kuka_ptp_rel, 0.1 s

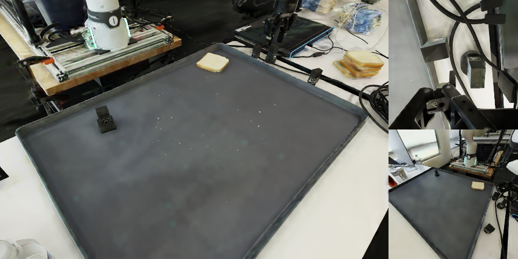R joints 33 33 10 -105 -10 137 60, 470 435 69, -2 -1 -100, 17 99 -2, 57. Camera 893 -380 466, -50 48 -72, 67 74 3

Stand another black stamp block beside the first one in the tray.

PTP_REL {A1 0.00, A2 0.38, A3 -0.04, A4 0.05, A5 -0.04, A6 0.31, A7 -0.03}
GRIP(56.9)
